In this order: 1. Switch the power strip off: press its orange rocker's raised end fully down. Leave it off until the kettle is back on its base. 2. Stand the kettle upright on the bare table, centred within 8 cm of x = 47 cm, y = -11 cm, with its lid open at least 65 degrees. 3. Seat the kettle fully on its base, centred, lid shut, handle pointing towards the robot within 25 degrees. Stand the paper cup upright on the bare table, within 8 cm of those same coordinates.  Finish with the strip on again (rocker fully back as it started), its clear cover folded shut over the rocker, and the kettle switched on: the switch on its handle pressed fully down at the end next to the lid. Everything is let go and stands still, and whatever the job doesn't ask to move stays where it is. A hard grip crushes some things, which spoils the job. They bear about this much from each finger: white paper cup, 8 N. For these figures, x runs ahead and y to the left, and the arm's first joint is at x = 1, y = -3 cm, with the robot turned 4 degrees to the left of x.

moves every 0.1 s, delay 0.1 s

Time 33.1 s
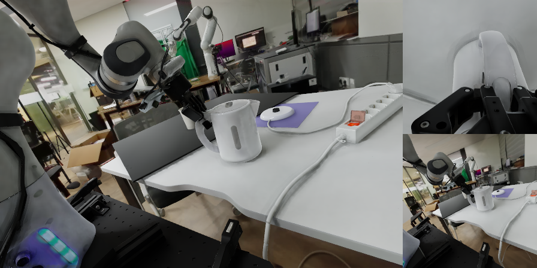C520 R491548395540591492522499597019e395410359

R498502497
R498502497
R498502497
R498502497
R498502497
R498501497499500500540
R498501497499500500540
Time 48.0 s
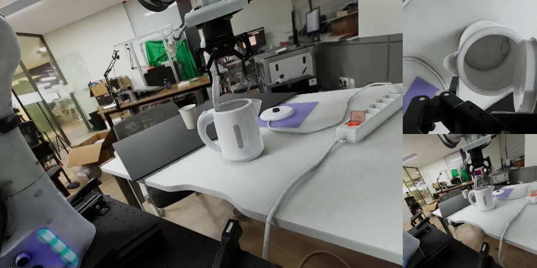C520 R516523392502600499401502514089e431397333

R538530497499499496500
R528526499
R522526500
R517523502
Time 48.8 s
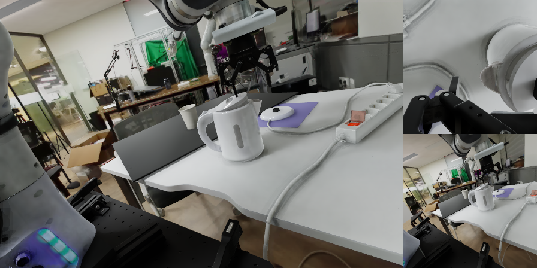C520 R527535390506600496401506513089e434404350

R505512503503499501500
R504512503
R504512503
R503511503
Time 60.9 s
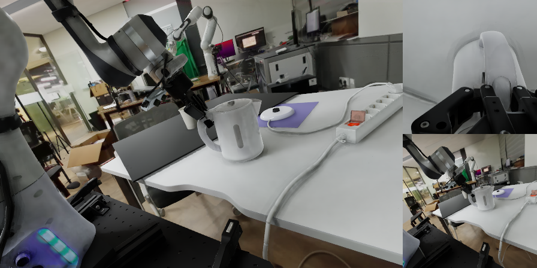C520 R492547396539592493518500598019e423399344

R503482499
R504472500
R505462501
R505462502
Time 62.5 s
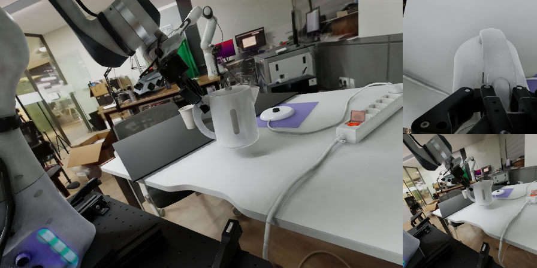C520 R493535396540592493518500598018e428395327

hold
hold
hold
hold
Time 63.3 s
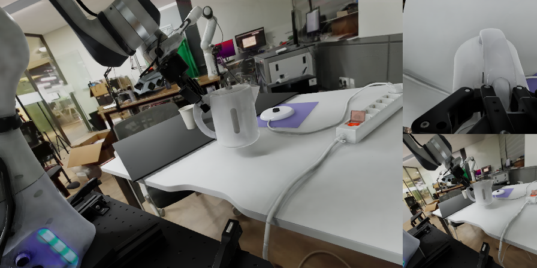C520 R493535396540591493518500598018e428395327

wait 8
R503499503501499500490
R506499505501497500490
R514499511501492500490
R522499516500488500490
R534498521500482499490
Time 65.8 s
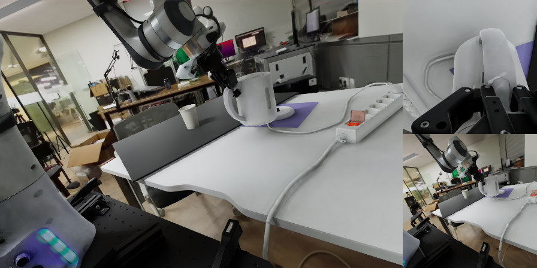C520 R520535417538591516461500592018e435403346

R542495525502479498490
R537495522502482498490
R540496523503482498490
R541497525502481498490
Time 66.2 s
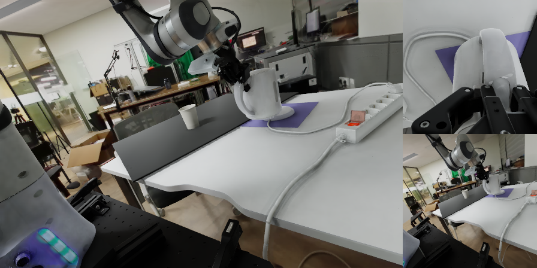C520 R529534423535591524445499583018e445406345

R535498521502484499490
R534501521502488499490
R530502520501491499490
R526503519501492500490
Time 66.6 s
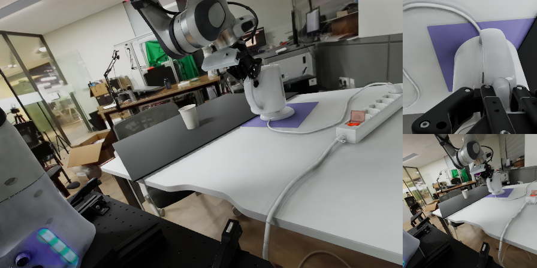C520 R538535430532590530432499573018e454411345

R519502515501494500490
R517502512501497500490
R516502510
R514502509
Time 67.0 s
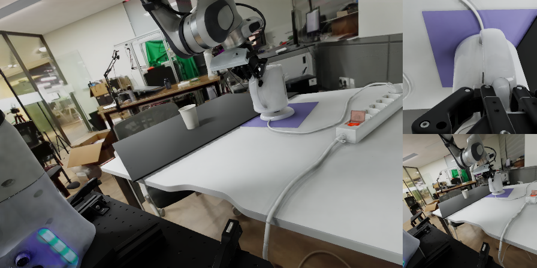C520 R542536434531590532429499570018e458414346

R513501508
R512501508
R510500506
R510500506
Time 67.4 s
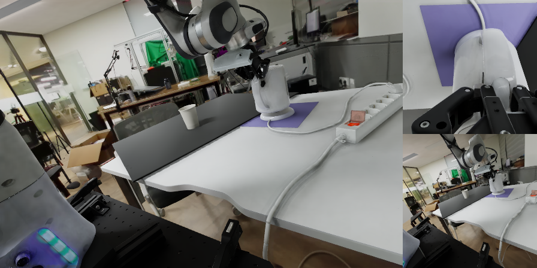C520 R544537437531590532429499570018e460416347

R510500506
R509500505
R508499503
R507498501
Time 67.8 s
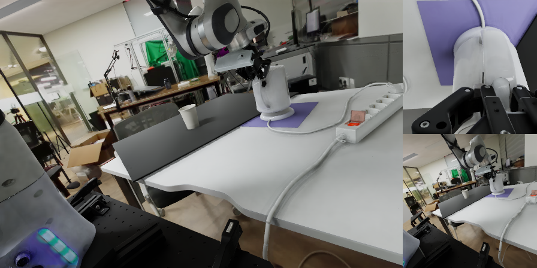C520 R545538438530590532429499570018e461418348

R506497499
R506497499
R505497498
R504498498
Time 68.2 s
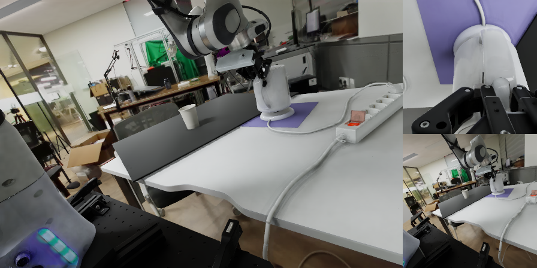C520 R547538439530590533429499570018e462418348

R502499498
hold
hold
hold
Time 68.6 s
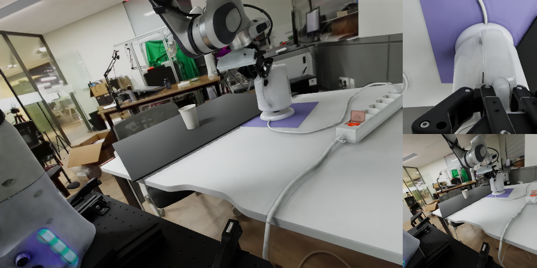C520 R547538438530590532429499570018e462418348

hold
R499501500
hold
R500502501
R501503501
R501504502
R502505502
R502506502
R503506503
R503507503
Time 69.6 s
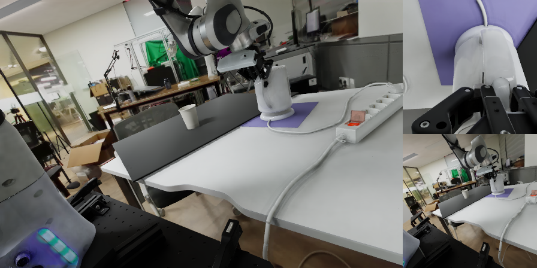C520 R547539438530590532429499570018e462419349

R503507503
R502507503
R502507502
R501506501
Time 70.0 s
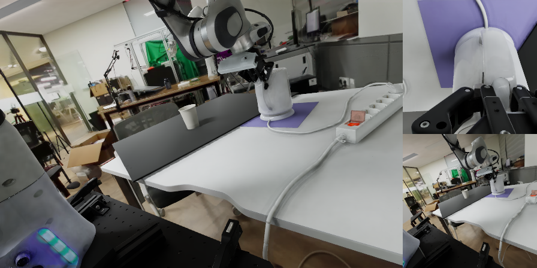C520 R547541438530590532429499570018e463420349

R500506500
R500506500
R499505499
R499504499
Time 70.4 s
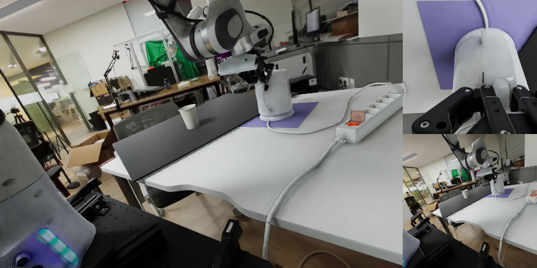C520 R547542438530590531429499570018e463420350

R499504499
R499504499
R499504499
R499504499
R498503499
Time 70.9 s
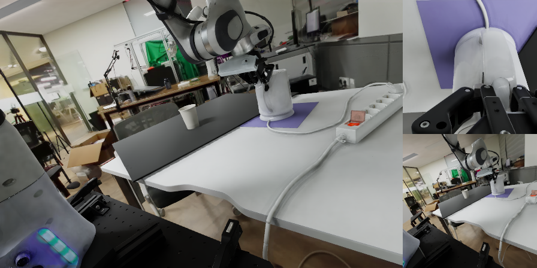C520 R547542438531590532429499570018e463421350

R498502499
R498502499
R498502499
R498502499
R498502499
R498502499
R498502499
R498502499
R499502499
R499502499
R499501499500500500540
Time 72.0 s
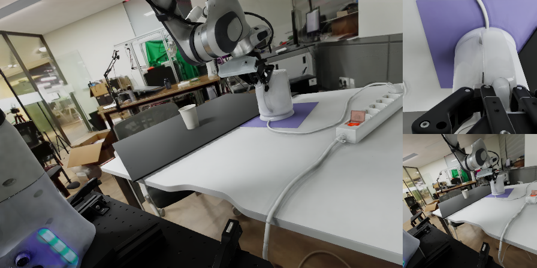C520 R547543438531589533429499570018e463421350

R499501499500500500540
R498500499500500501540
R500498499500500500540
R498487496500500500540
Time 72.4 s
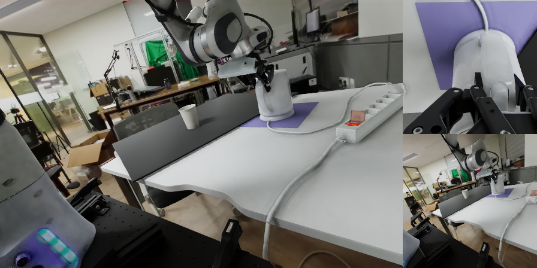C520 R546543438531589533428499570043e463420350

R495478493500500500540
R489466488500500500532
R484457484500500500522
R473459486501500500513
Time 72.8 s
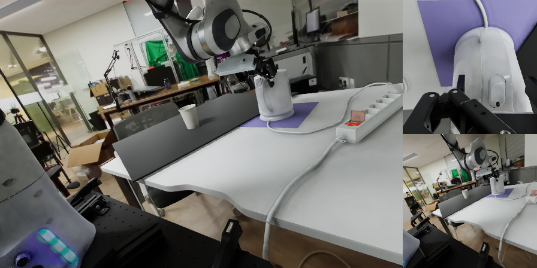C520 R546539437532589533428499570080e461418349

R463465490502500500500
R454479497502501499500
R450489504504502498500
R450497509504502497500
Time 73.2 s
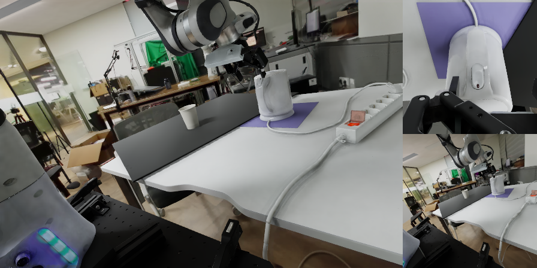C520 R535531437533587536428499569089e452411347

R451501512504502496500
R454502512504502496500
R455501513504502495500
R467499509503501497500
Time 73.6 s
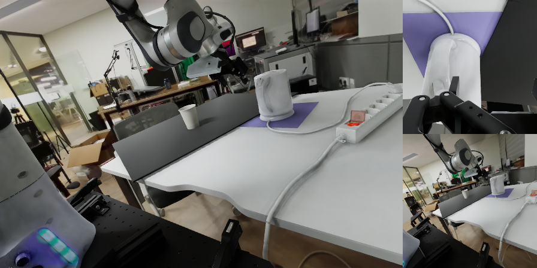C520 R520533441538584539429499570089e443409352

R467500510503501497500
R467501511503502497500
R463503514504502496500
R469504513503502497500
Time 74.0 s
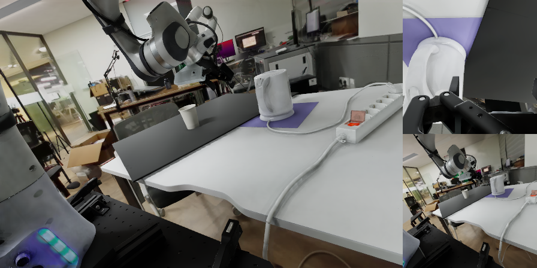C520 R511533444540582541429500571089e434409357

R468507515503502496500
R469509516504502496500
R465509518504502495500
R472509515503501496500
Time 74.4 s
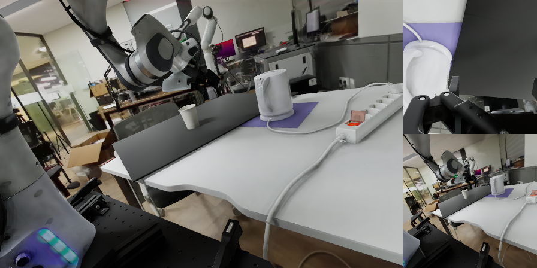C520 R498534449544578544430499571089e422410363

R471509516503501496500
R470509517503502496500
R466509519504502495500
R471508516503502496500
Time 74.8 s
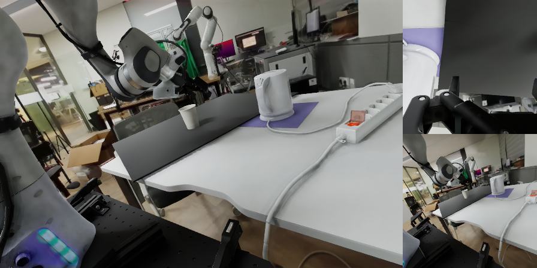C520 R488536453547575546431499572089e411414367

R469510517503501495500
R468510518504501495500
R465510520504502495500
R471509518503501496500
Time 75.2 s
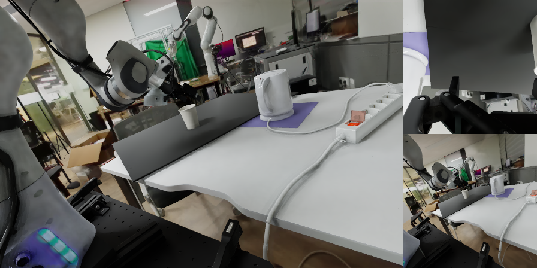C520 R477538456550572548431499572089e400418370

R469509520503501495500
R468509522504501495500
R464510525505502494500
R471510522504501495500
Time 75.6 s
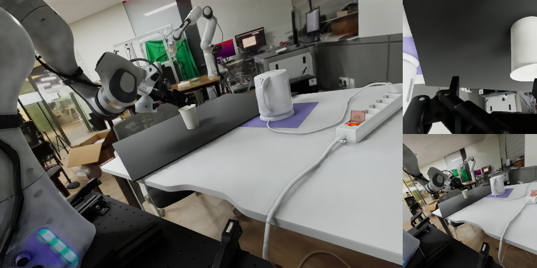C520 R466539460553568550432500573089e387424371

R468512523504501495500
R468514524503501495500
R464514526503502495500
R471514522502501497500
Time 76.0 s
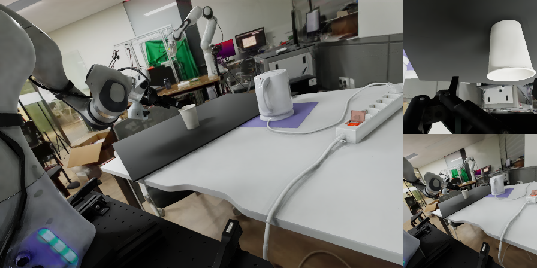C520 R456541464557563553432500574089e374433369

R473520523502501497500
R480526521501501497500e466549499
R486526520501502498500
R493528518
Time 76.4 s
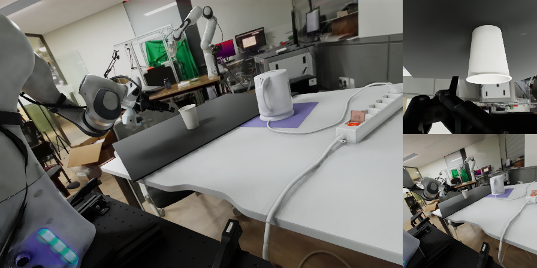C520 R449544469559560555432499574089e364442368

R499529515
R503528512
R504527510
R503526509
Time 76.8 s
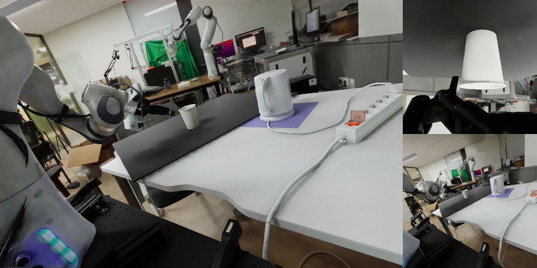C520 R448548471561557555432500574089e360450368

R502525509498501502500
R501525508498501503500
R501526507498501503500
R501527507498501503500
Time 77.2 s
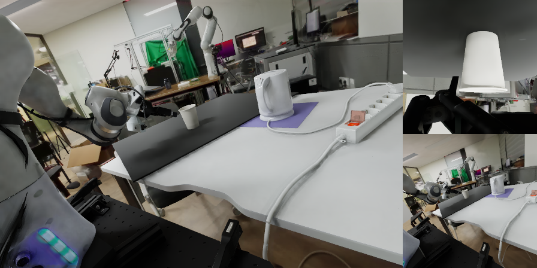C520 R450550473561556555433501574089e360453370

R500524506498501503500
R499521505498501503500
R498519504498501503500
R498518504498501503500
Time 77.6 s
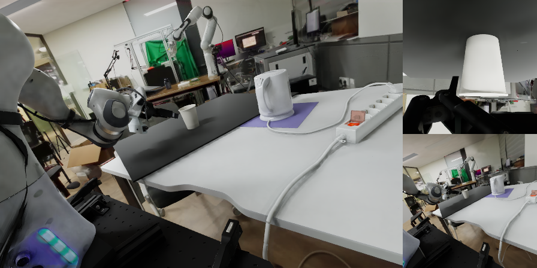C520 R450552473561556555433501574089e361455371

R498518503498501503500
R498518503498501503500
R499516502498501503500
R500511502
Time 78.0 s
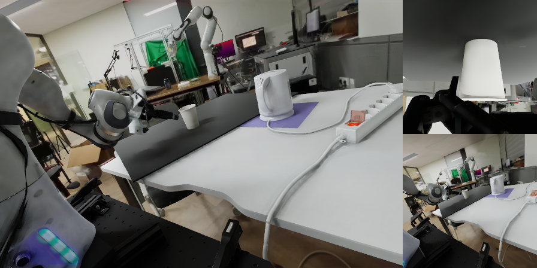C520 R450554474561558555433500574089e361456371

R500505502
hold
hold
R499499499
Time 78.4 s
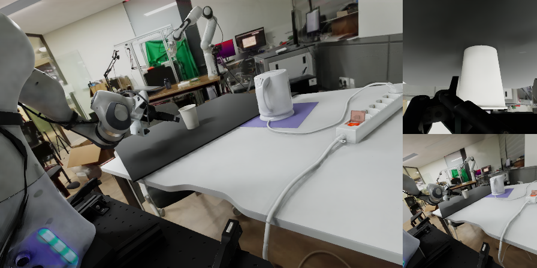C520 R450556475560559554433500575089e362457372

R499499498
R499499498
R500499498
R500499498
R500499498
R500499498
R500499498
R502501499
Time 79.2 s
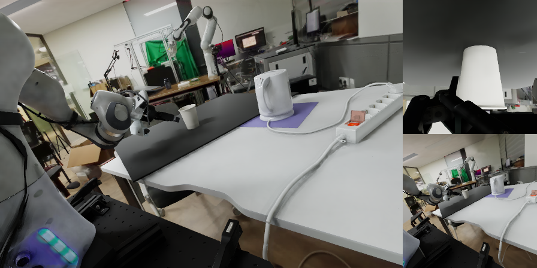C520 R450556475560559554433500574089e362457373

R504502501
R511507505
R518513509
R524516515
R527517521
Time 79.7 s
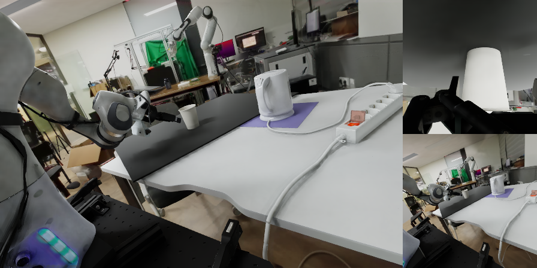C520 R453559474560560552434500576089e365457375

R527514525
R524511527501497499500
R516507523502497499500
R513505521502497499500
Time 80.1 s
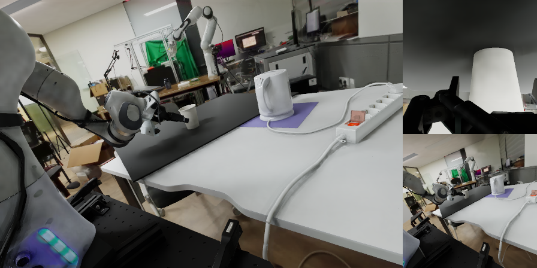C520 R461561479561561551435500576089e371460379

R510504520501497499500
R510505519501497498500
R508505516501497499500
R508506514
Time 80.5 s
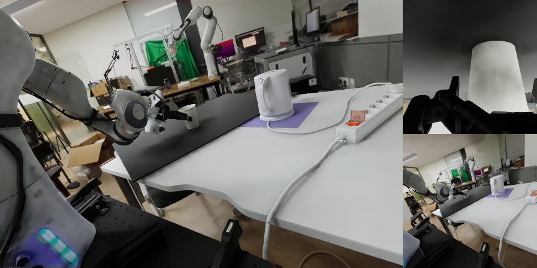C520 R463561482561560552435500576089e374461382

R508505513
R508505513
R508505513
R507506512
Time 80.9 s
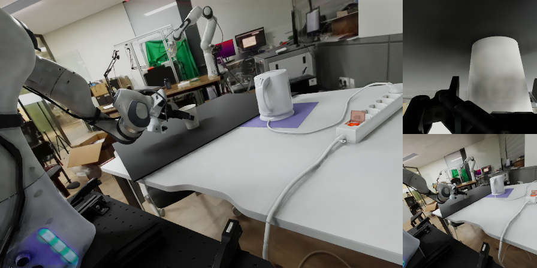C520 R466561484560560553435499576089e376462383

R506506511
R504506510
R503506508
R501506507
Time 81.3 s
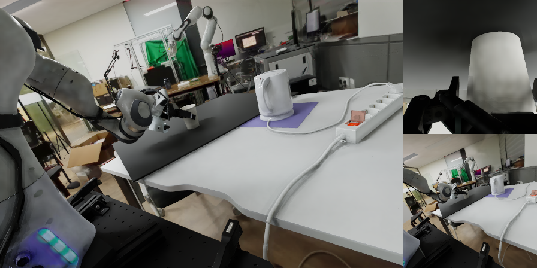C520 R467561485560560553435499576089e377462384

R501506506
R501506506
R501506505
R502505505
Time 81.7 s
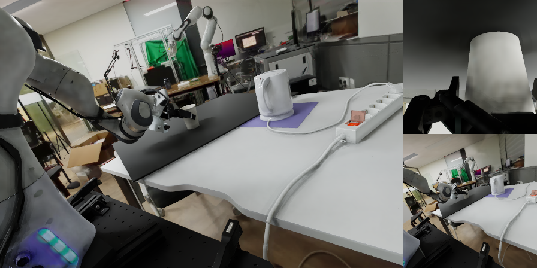C520 R467562486560560553434500575089e378463384

R501504503
R500502502
hold
hold
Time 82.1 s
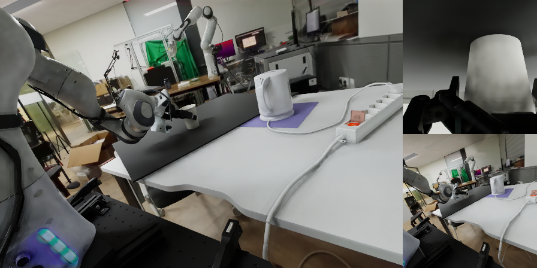C520 R468563487560560553433501574089e379464385

hold
hold
hold
hold
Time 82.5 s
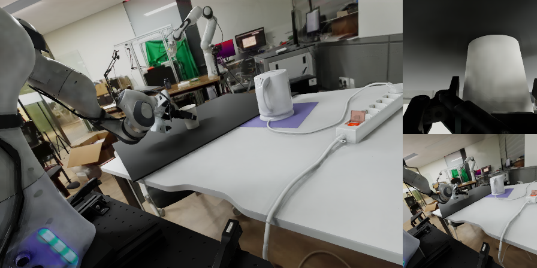C520 R467563487560560554433500574089e379464385

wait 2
R500498499500500499491
R500497499500500499491
R500493499500500499495
R500490498
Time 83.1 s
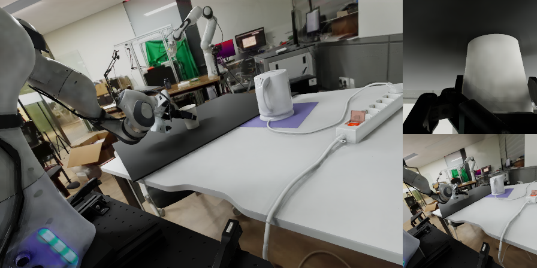C520 R467563488560559554433499574079e379464385

R500483498
R500476498
R500469497
R498465495
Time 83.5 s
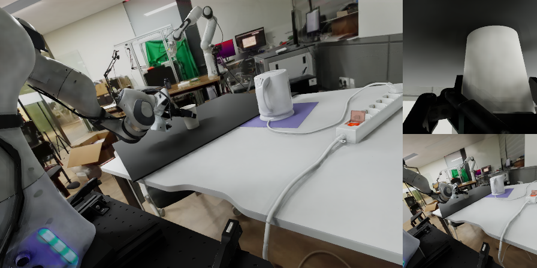C520 R468559489560557555433499574080e378462384

R498462493
R497460492497501501500
R497467491496501502500
R496474490495501502500
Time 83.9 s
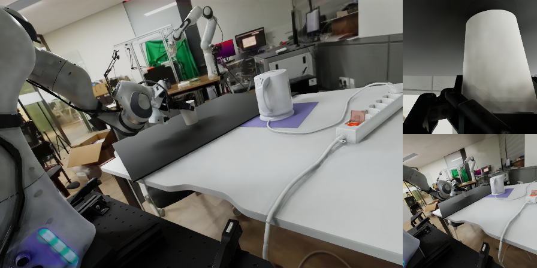C520 R468549490561556557433498574080e378457383

R496485489494500502500
R497491489495500501500
R498496490495500501500
R498497491495500501500
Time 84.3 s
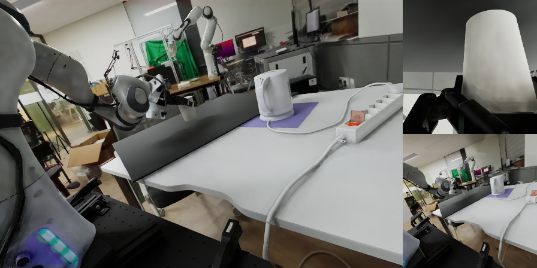C520 R468546489561556556433498574080e377453382

R497497493495500501500
R497496494496500501500
R497496495496500501500
R498496496
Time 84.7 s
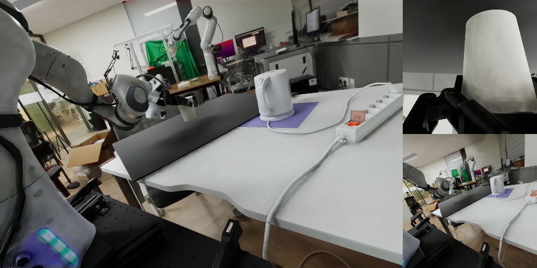C520 R467546488560558555433500574080e377452381

R499497497
R500499498
hold
hold
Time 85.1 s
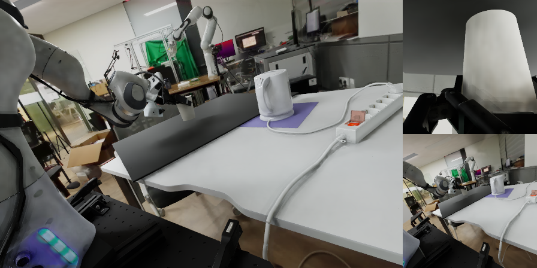C520 R467545487560560553433501574080e377450380

hold
R501501502
R500501502
R500501502
R500501502
R501501502
R501501502
R502501499501501500500
R504501495
R509502485501504500500
R513502475501507500500
R517501464502510500500
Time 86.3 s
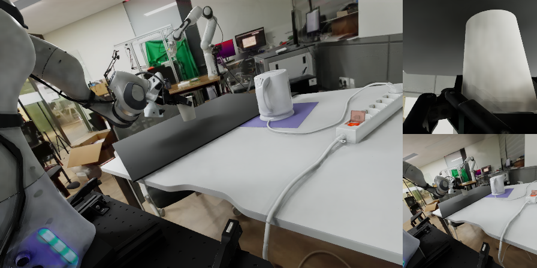C520 R469546484561560552434501575080e376450380

R519500457502512500500
R516499460502511500500
R517500458502512500500
R519500456502512500500
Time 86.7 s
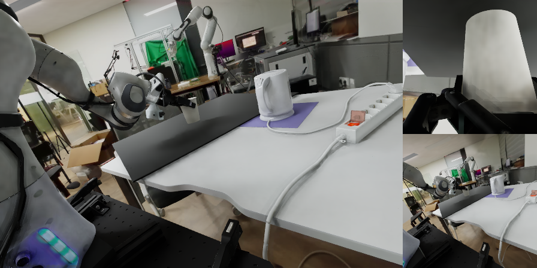C520 R473546475565560547441501581080e374449379

R521499453502513500500
R516499464502511499500
R516498463502511499500
R516498462502511499500
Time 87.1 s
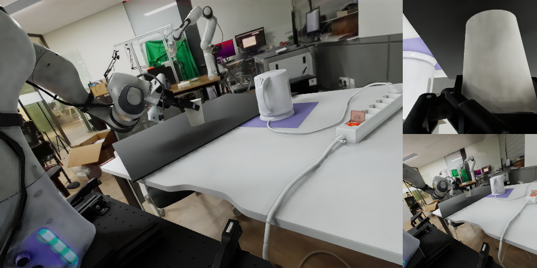C520 R479547463569560539449502586080e371449377

R519499456502512500500
R515498466502510500500
R516498464502511500500
R517497463503512500500
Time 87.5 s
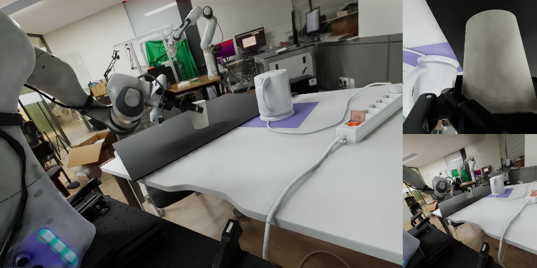C520 R484548451573560532459502591080e369450375

R519497457503513499500
R515497467503510499500
R515497465502510499500
R516497463502511499500
